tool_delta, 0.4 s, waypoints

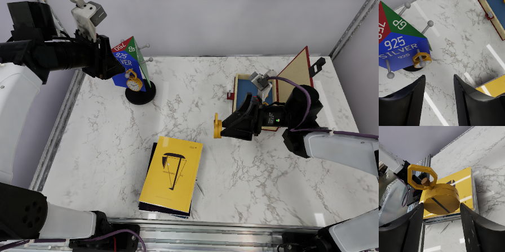R 71 513 280, -100 0 7, 6 60 80, 51. L -220 413 427, 54 53 65, 80 -8 -60, 39. Camera 704, -4 87 48, 100 5 0

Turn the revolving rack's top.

R500500500500500500488 L488392499538473480461
